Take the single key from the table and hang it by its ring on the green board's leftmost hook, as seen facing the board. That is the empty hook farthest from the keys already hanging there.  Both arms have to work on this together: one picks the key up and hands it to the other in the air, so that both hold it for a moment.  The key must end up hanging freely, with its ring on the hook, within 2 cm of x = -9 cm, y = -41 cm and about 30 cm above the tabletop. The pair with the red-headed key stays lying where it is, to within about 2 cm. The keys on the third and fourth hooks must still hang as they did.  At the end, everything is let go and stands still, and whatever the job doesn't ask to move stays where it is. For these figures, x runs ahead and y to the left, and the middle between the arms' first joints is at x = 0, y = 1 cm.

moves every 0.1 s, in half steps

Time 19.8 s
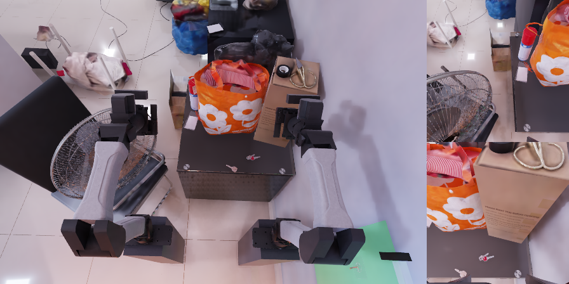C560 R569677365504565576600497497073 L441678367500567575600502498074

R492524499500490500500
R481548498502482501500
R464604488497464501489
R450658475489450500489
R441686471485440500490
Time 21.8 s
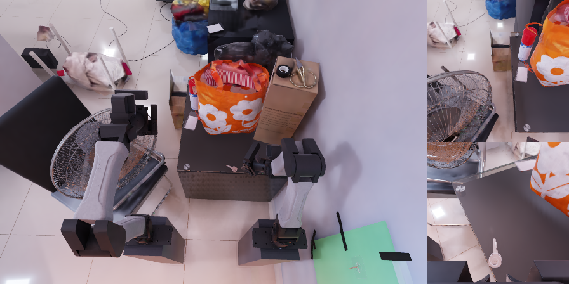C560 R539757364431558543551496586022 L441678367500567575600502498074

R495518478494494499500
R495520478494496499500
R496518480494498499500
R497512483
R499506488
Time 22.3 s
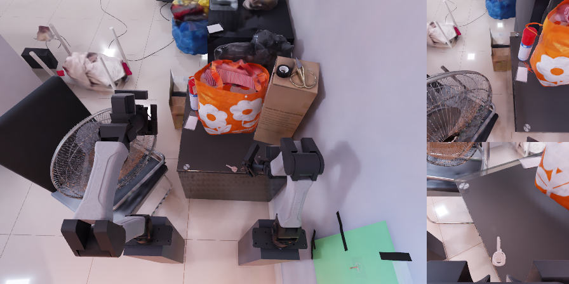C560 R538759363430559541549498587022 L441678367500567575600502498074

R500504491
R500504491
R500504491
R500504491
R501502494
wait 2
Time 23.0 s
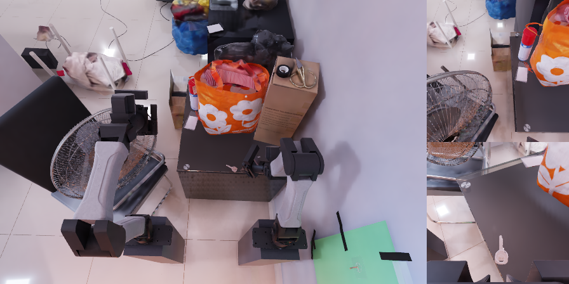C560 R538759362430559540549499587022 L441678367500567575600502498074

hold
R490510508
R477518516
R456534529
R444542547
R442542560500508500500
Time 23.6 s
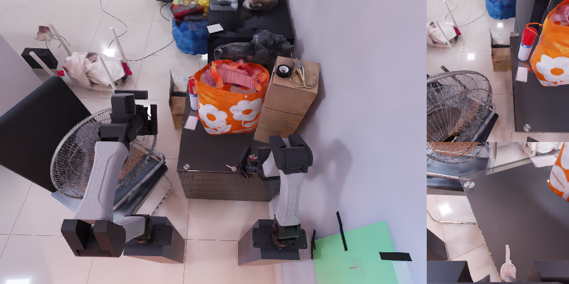C560 R529766364428559538545498589022 L441678367500567575600502498074

R449542558498510499500
R465532548496512498500
R477520540498512499500
R491506535500510500500
R498500530502508501500
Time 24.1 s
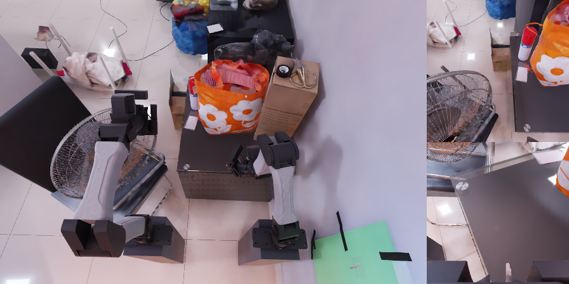C560 R523772368429560538547500588022 L441678367500567575600502498074

R501496527502508501500
R500496524503506499500
R502496525503506499500
R500496524503506499500
R500496520
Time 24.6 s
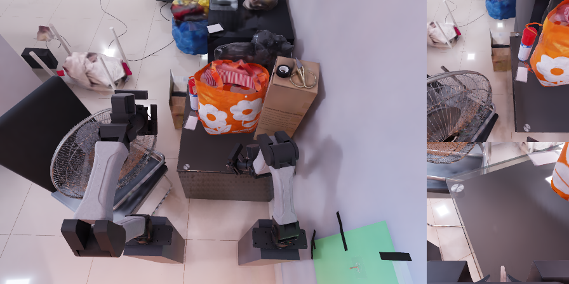C560 R523771370430559540548499587022 L441678367500567575600502498074

R502498510
R500500504
hold
hold
hold
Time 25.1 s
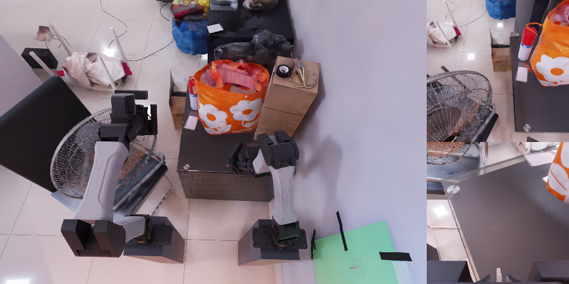C560 R523771371431559541550498587022 L441678367500567575600502498074

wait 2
R499506497
R499512497
R501516498
R499516502
R499510506
R498514504
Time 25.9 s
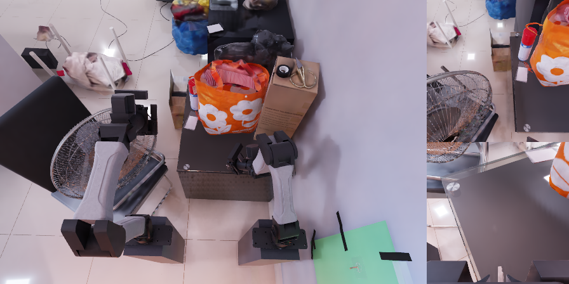C560 R523773371431560540550499587022 L441678367500567575600502498074

R499512502
R499512502
R499512502501500498487
R499512502501500498487
R498512495
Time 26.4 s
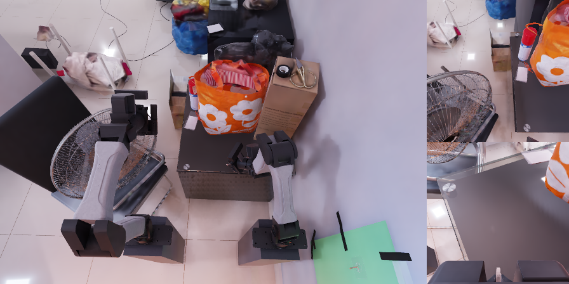C560 R524773372431559542551498586006 L441678367500567575600502498074

R496512489
R498512490
R498512490
R498512490497496501493
R498512490497496501493
R498512490497498501495
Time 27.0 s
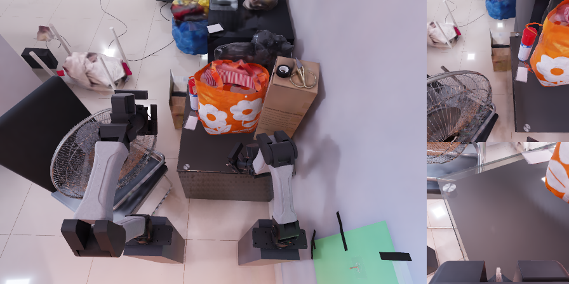C560 R524773372431559542550498586005 L441678367500567575600502498074

R496512489497498501495
R496512489498498499495
R498512490
R498512490
R498512490
R498512490
R498512490
R498512490
R498512490
R496512489
R498512490
R498512490
R498512490
R498512490
R498512490
R496494489 L516508498503506497500
R493476490 L532514497509512495500
R494442493499506508495 L563534491513526491491
R496408498502514516495 L587558482512536488491
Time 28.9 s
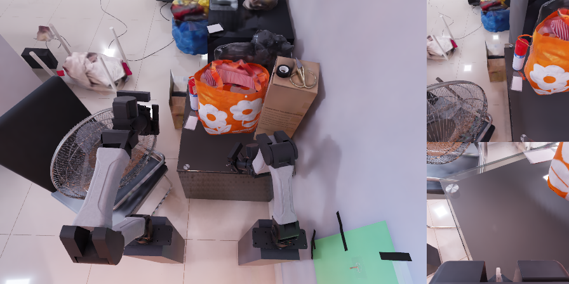C560 R523771371431559541551500586005 L446677368506557582600501492065

R506380511506532531495 L599570479511542485493
R512368521510546542495 L605574477509544484495
R523376517502556549495 L606572475511544485493
R532388508493562554495 L604572475511544485500
R533392509491566558495 L603574472511544485491
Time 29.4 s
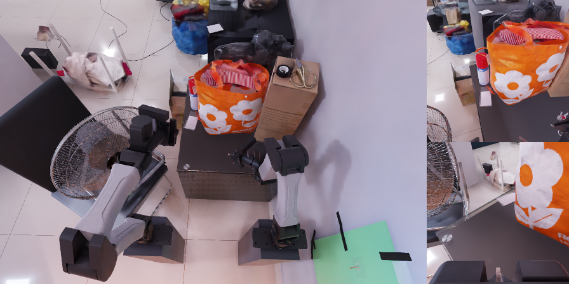C560 R524748375433535566572509569005 L466685368535540585593495464051

R534388511492566560495 L601574471511544485500
R537388515492568560495 L600578468508544486491
R540386518494570561495 L600580468508544488500
R542384519498570563495 L600590468505544489492
R540382518502570563495 L599598466502544490500
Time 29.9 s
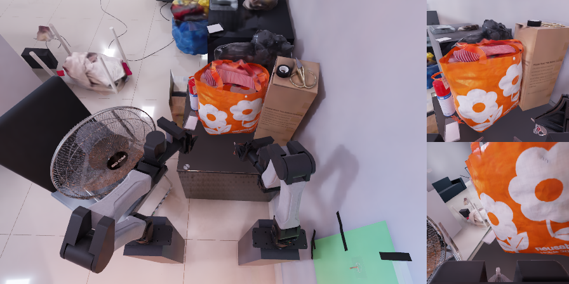C560 R529726379459513590585541533005 L489692367563514576577497437033

R543382517502570563495 L598598463501544492491
R546380519505572562495 L596598462503544493500
R549382518508572561495 L592594462502544495492
R553390513506572560495 L588596461500542496500
R551412510506560549495 L567584462496534498495
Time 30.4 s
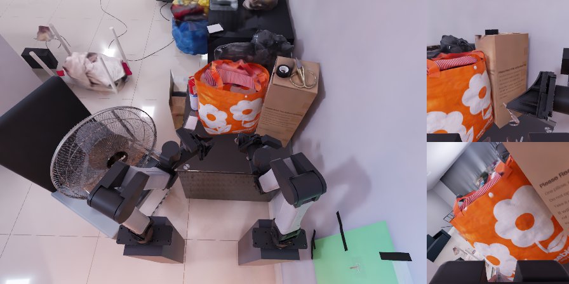C560 R532710382491506599576565503005 L506701366580500560560502420023

R548418511510548540495 L549572465493528501500
R537438510511532525495 L526550472492518503500
R524452506510520516495 L514534478492512503500
R514460504511510509495 L509524484493508501500
R508464501510506507495 L507522485493506501500
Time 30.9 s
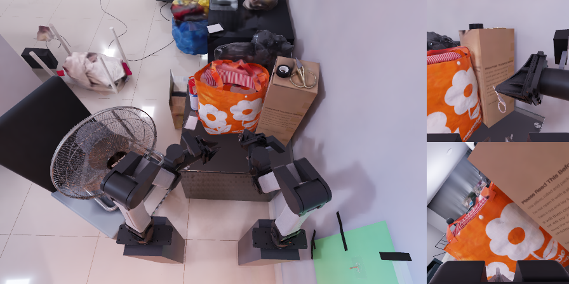C560 R537706383507505600568573492005 L510706363585499553553502415022

R506464501508504506495 L506524487493504501500
R505464502508502506495 L506524487492504503500
R504470502509502504495 L503522488492502503500
R502482501505500502495 L501516492495502502500
R502492501 L499516493
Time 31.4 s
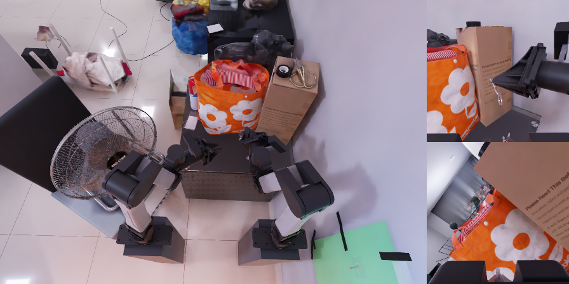C560 R537702383508501600566575494005 L511707362585500552552500415022

R502496501 L498514495
L498508495
L499504497
hold
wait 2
L517500510500496500500
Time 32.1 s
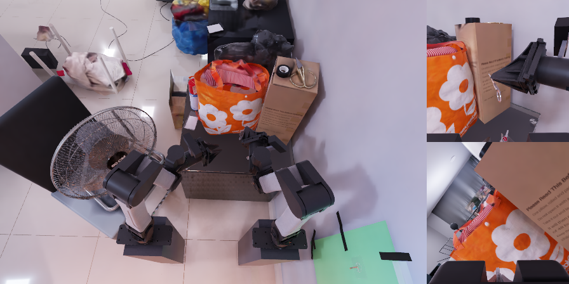C560 R537701383508501600566575494005 L511709361586502551551500414022

L536500518500492500500
L563496540500484500500
L579482564505474498500
L566474567507472494500
L543476559507474494500
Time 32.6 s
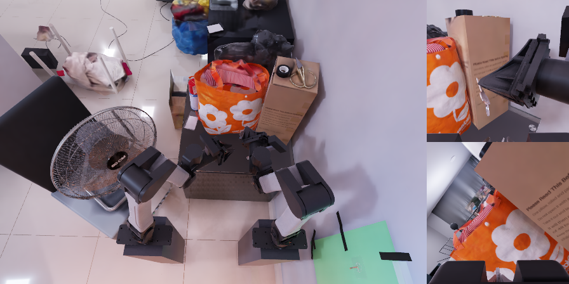C560 R537701383508501600566575494005 L525711364584504555555499416022

L514482546503478497500
L504484535503484497500
L499480526506490496500
L504480521506492496500
L504480520506494496500
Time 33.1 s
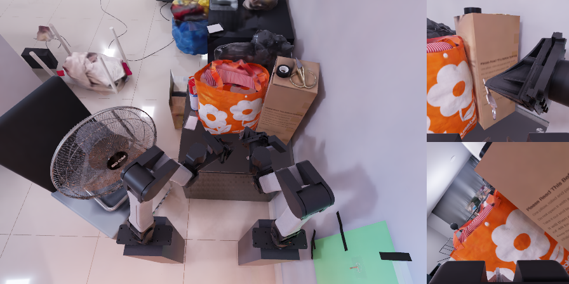C560 R537701383508501600566575494005 L526711367580505560560499420022

L504478520506494496500
L504482515504496495500
L502488510
L500494504
hold
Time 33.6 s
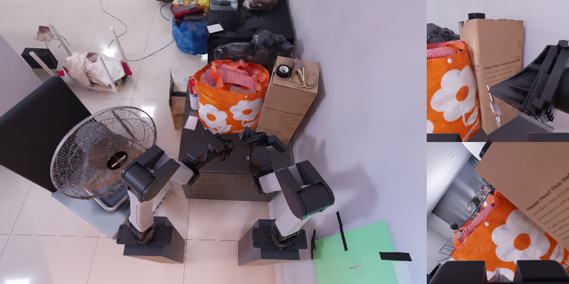C560 R537701383508501600566575494005 L526709369579503562562500421022

hold
hold
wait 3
L507500508
L516500514
L522502519
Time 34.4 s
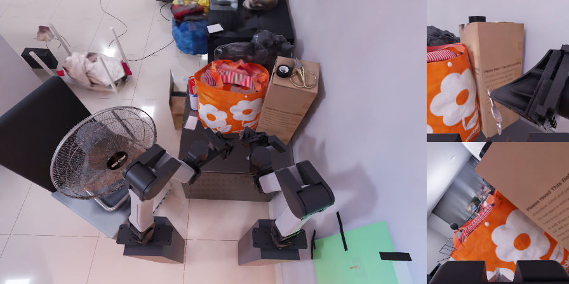C560 R537701383508501600566575494005 L528708371579500562562500421022

L526506520
L524510515
L521512512
L512512503
L507512499
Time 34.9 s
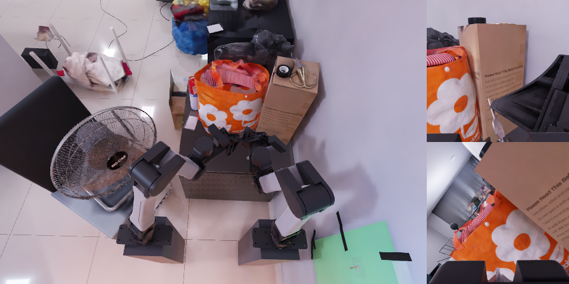C560 R537701383508501600566575494005 L532707375579500562562500421022

L502512495496500505478
L502512495496500505478
L502508496498500504493
L501508498
L501508498
L501506498
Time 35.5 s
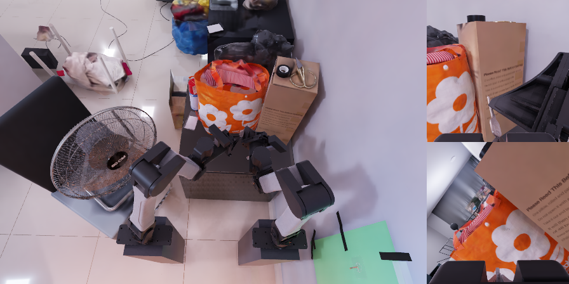C560 R537701383508501600566575494005 L532708375579501562562500421001

L499506497
L499506497
L499506497
L499506497
L499506497
L499506497
L499506497
L499504497
L499504497
L499504497
L499504497
L499504497
L499504497
R501500498500502500517 L499504497
R501500498500502500517 L499504497
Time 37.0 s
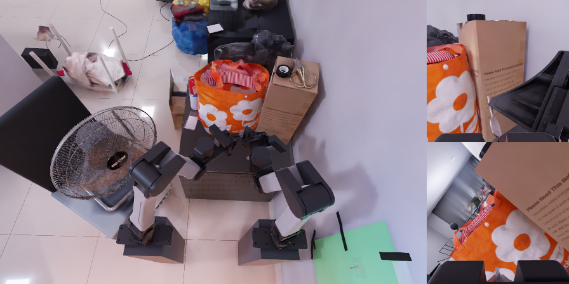C560 R537701383508501600566575494015 L532709375578502562562500422001

R503500499500502500515
L499492502
L499492502
L499492502
L499494502
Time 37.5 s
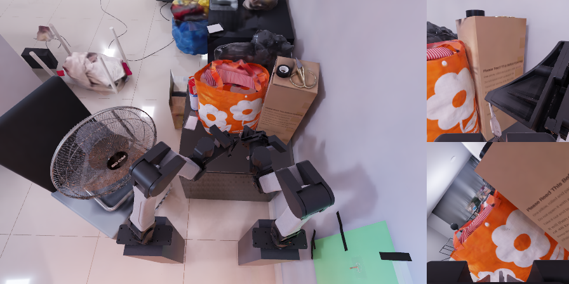C560 R537701383508501600566575494022 L532710374579503562562500421001

L499494502
R508500497496498494500 L498494484506504501499
R515500496492498488500 L498490466511508505499
R532496492485492471500 L496480421523518513499
R550494492480488458500 L496458386537528515499
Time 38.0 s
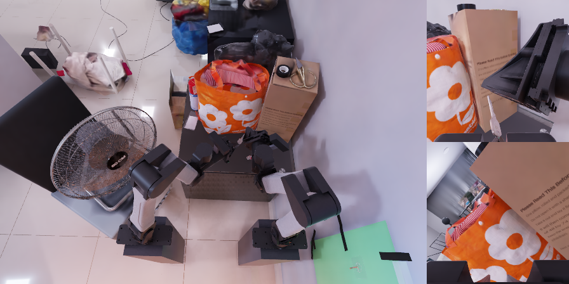C560 R542703381508509599572569488022 L530713366581505558558506419001

R559484491479482449500 L499430361552536515499
R553476495479476444500 L498424354558538517499
R548472495480472443500 L498432350561538521499
R547470497479470440500 L499438352563538520499
R547474497479470440500 L502444354564536518499
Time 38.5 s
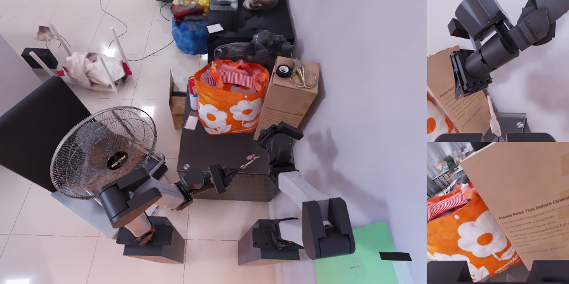C560 R556702378506529595591537483022 L530703333594501534531540414001

R547474497481470441500 L503450357567532517499
R545476498485472447500 L509452359569528513499
R542476499485474451500 L512452367572522511499
R533480500488478459500 L517456374574516507499
R528480502493482466500 L521458380573512504499
